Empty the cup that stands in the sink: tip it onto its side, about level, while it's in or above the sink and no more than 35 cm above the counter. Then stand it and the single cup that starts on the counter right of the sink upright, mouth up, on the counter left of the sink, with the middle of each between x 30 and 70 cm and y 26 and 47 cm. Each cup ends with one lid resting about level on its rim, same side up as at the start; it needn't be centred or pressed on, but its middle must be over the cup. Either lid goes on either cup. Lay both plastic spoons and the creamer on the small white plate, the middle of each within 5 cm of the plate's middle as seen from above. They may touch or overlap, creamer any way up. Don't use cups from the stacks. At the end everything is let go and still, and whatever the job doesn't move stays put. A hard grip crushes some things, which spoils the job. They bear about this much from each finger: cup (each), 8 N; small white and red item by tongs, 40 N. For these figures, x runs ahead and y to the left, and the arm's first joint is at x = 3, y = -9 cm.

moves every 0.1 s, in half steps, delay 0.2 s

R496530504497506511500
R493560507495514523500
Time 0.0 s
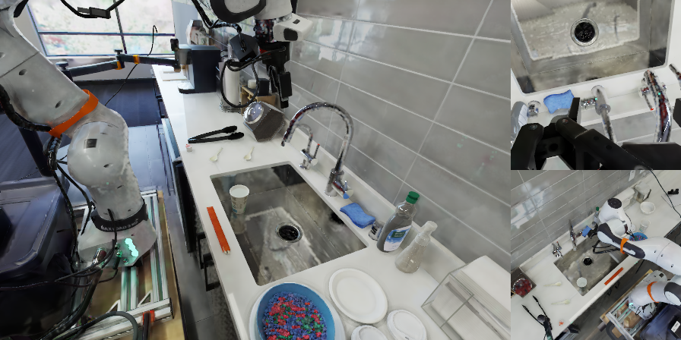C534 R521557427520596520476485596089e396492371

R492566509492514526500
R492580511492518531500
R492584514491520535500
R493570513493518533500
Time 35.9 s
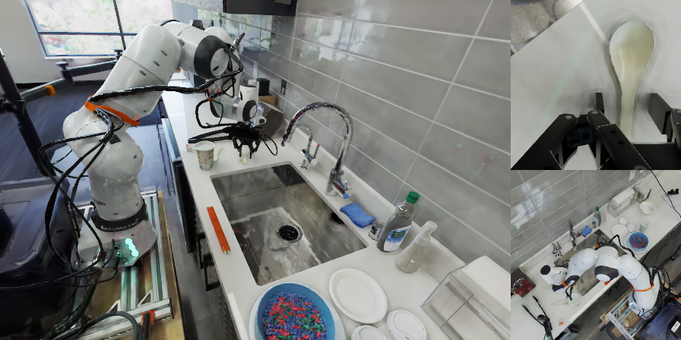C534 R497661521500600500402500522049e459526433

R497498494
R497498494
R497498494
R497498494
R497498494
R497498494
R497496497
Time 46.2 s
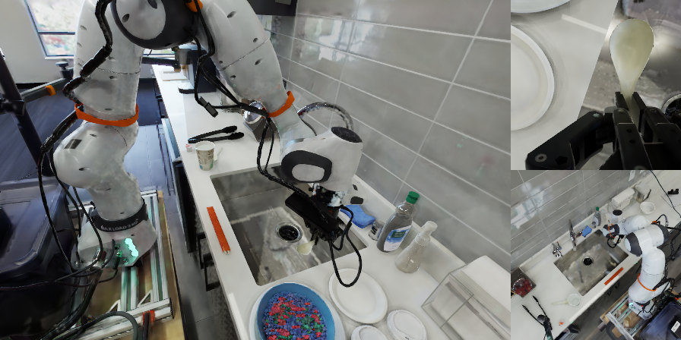C534 R556642373500600500436500577011e463504380

R574508427500506500490
R575508426500506500490
R578508423500508500490
R577506424500508500490
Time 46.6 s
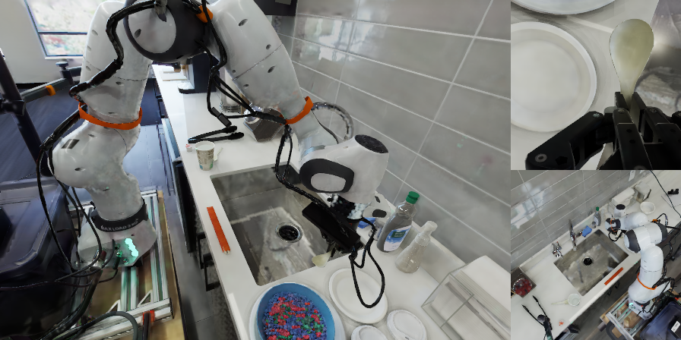C534 R565641363500600500439500579011e469509377

R578512423500508500490
R580516421500506500490
R577520424500506500490
R566538438
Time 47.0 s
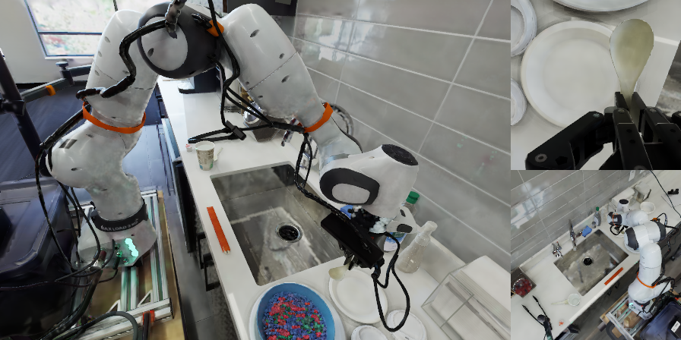C534 R575641353500600501444499583011e475514374

R552550453
R539556466
R531552474497500500490
R527542478
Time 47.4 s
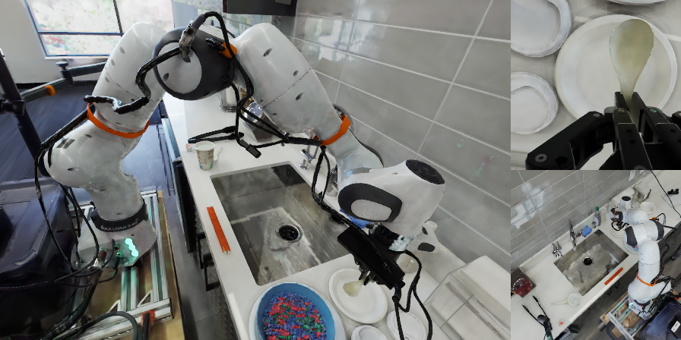C534 R581646346499600501446499584011e481521371

R524532479
R521524479
R518516479
R515516481
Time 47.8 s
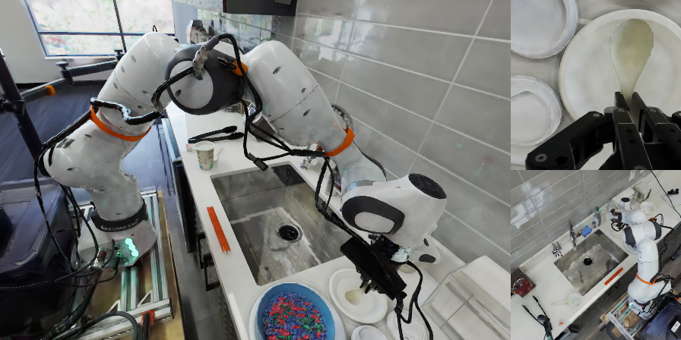C534 R583651345498600501446498584011e484526370

R513518484
R511522486
R511520486
R511516486
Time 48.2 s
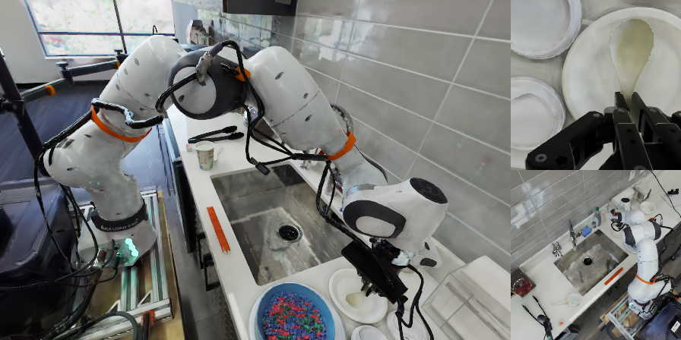C534 R584653344498600501446498584011e485528370

R514510486
R514506486
R514504486
R513506487
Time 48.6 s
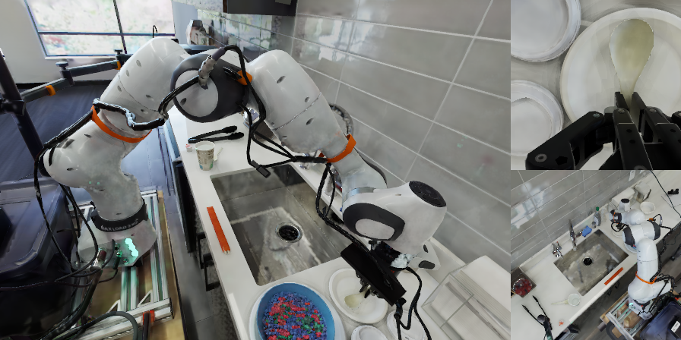C534 R584655344497600501446498584011e486529370

R511506486
R508506489
R506504494
hold
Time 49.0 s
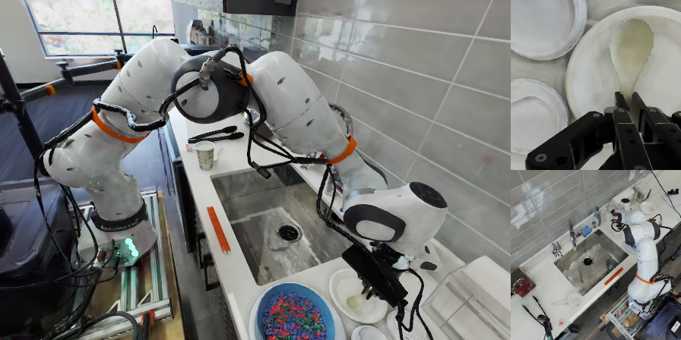C534 R585655343499600500446499584011e486529370

hold
hold
hold
hold
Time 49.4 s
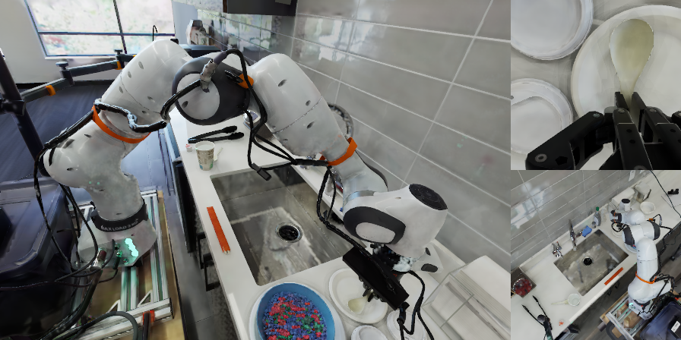C534 R586655342500600500446500584011e486530369

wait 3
R499500501500500500518
R497500500500500500518
R497492500500500500517
R497482500500500500508
R494442497
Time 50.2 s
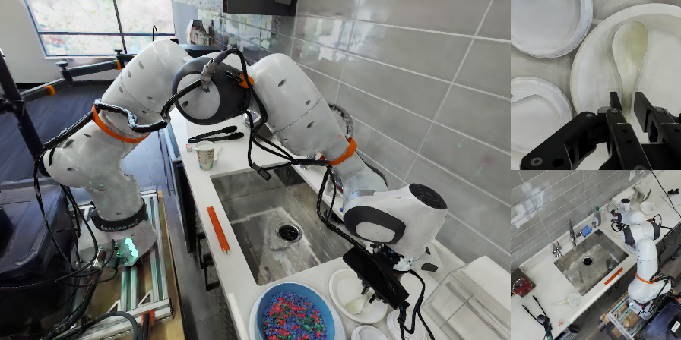C534 R586655343500600500446500584029e486530370

R491404494499498501500
R467390476493492513500
R440392461486486526500
R420418444478480534500
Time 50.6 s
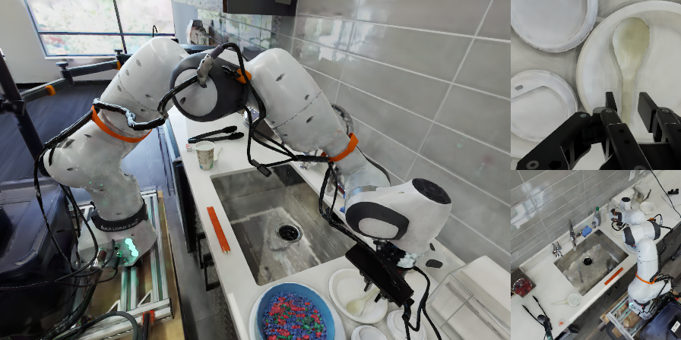C534 R587648342501600500445501584029e485527370

R416446435471478539500
R420468433467476540500
R428478433467476540500
R443480436464476540500
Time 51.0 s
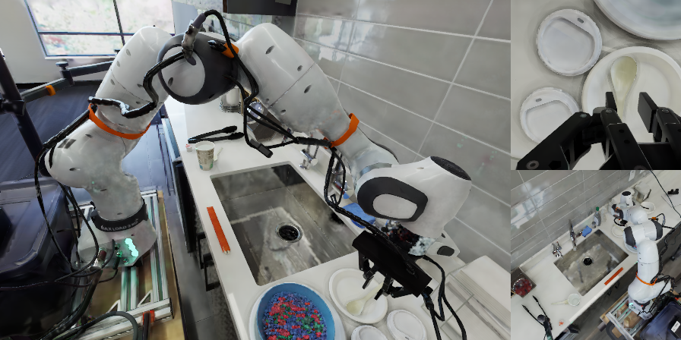C534 R577638334486598489437500578029e482523372

R454480435462476539500
R468484435461478537540
R477488438459478536540
R487490439457478536540
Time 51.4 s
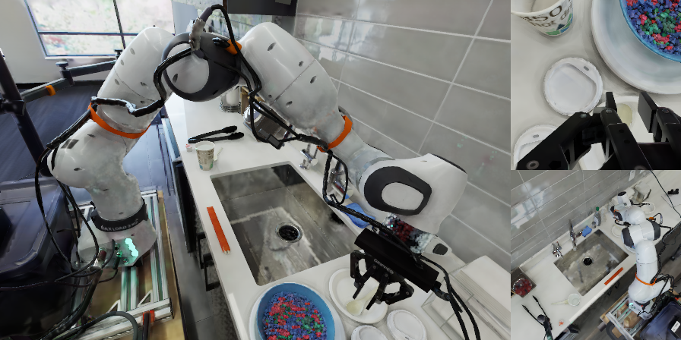C534 R569636327472591471428500570032e483524375

R494492441457478536540
R505492443455478534537
R512492445454478533528
R519492449454480530518
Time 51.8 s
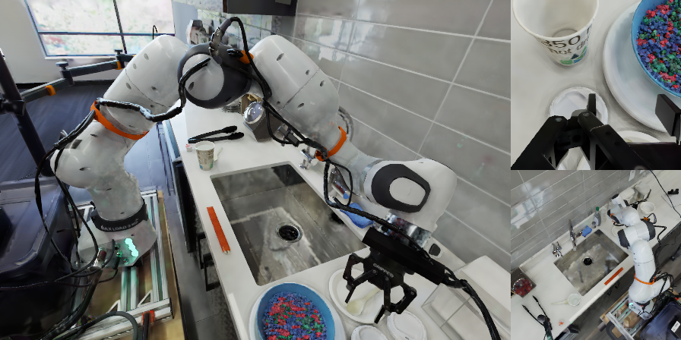C534 R567636321463579452421499561071e487530379

R522492454456482527509
R522492460462484522500
R522490463466488517500
R521486464468490516500
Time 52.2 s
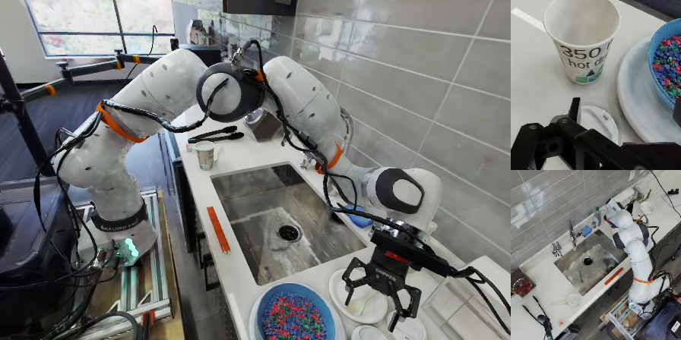C534 R570637317459565435415499553089e491539383

R521484467470490516500
R522484469472490514500
R518486473475492512500
R511484477480496509500
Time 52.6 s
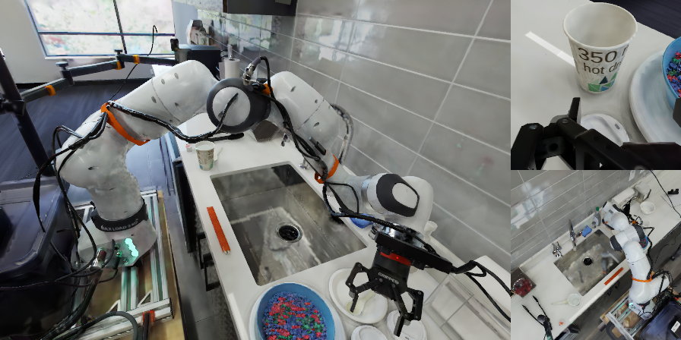C534 R572637314460555427412499548089e494546385

R505484480483498506500
R504480482487500504500
R501478482489500503500
R500478483490500504500
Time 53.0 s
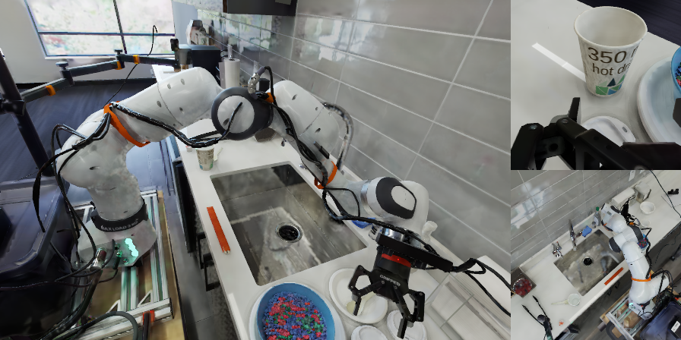C534 R574638314460551424411499546089e495550386

R500486486492500503500
R500494492
R500500494
R500502497
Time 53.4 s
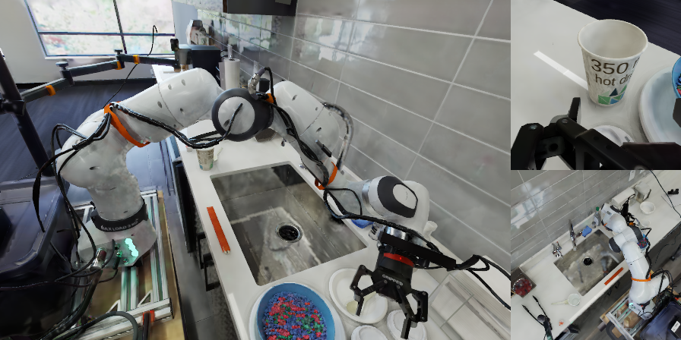C534 R574635312460547421411500546089e495551386

hold
hold
hold
hold
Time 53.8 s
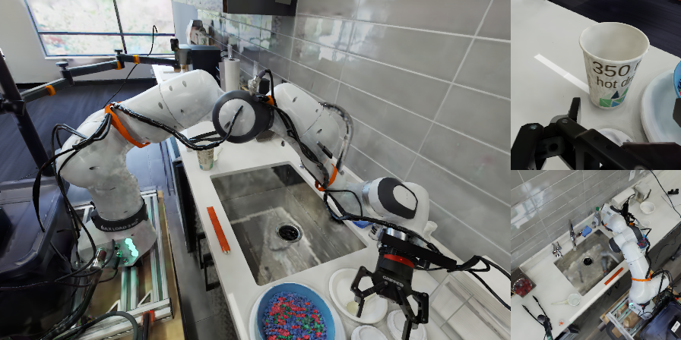C534 R574635311459546421411500546089e495552386

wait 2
R493518485
R485534469
R480550452
R480562444
R477560435
R471552432
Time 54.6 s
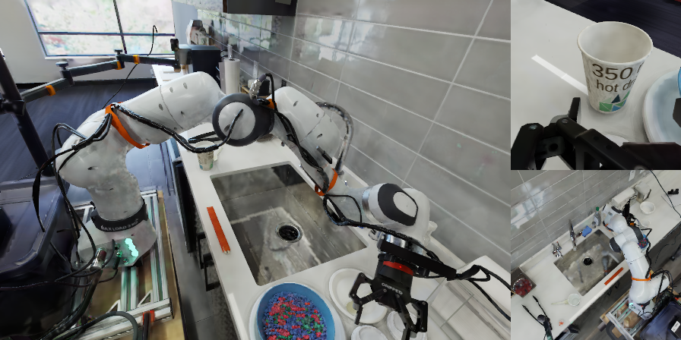C534 R571640306458546422412499547089e496553384

R470536434
R470522437
R474510447
R475504456
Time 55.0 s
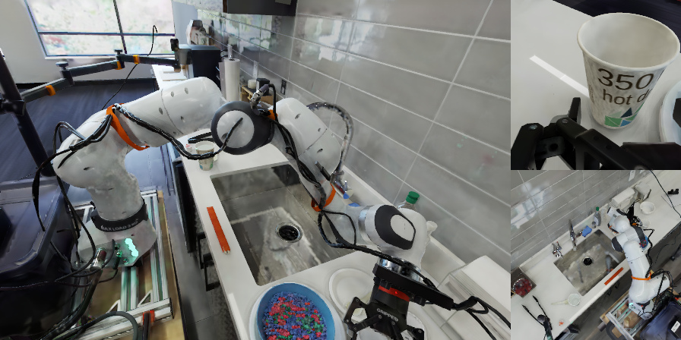C534 R567646296458546422412499547089e496555380

R481500471
R483498480
R487496490
R489494494
